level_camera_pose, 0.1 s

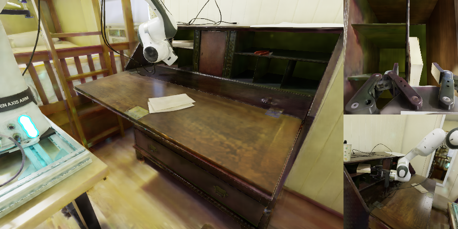R 3 139 1113, 28 1 96, 0 -100 2, 66. Camera 285, -1 49 87, 100 2 0
R501535528528501596500400502066

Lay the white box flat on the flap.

R499534528526500597499400500066
